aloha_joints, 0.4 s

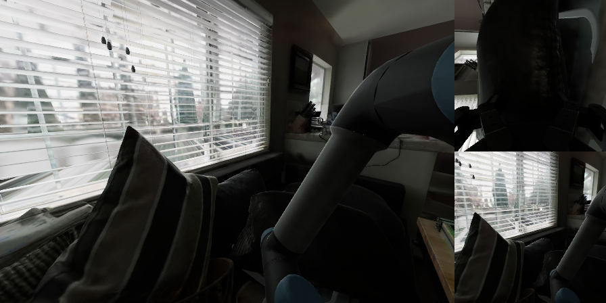R joints -146 -31 95 -87 -153 248, 435 193 362, 15 -97 -17, -6 17 -98, 64. Camera 305 622 826, 66 -72 -21, -74 -67 -3
[-2.544, -0.536, 1.660, -1.515, -2.671, 4.326, 0.75]

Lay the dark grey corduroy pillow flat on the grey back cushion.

[-2.545, -0.536, 1.661, -1.517, -2.672, 4.326, 0.28]
